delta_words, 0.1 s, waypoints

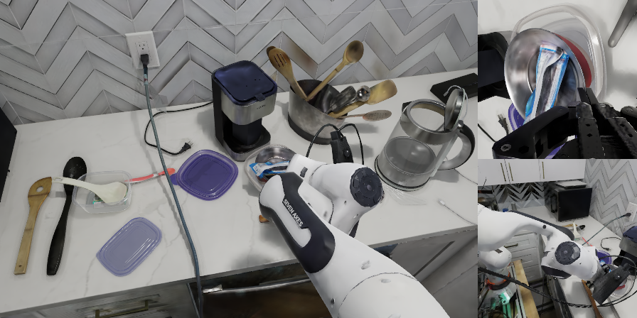R 140 765 527, -23 79 57, 30 61 -73, 3. Camera 865, 0 78 62, 100 0 0

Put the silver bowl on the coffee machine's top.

R left 7 up 82 cw 6 close 2
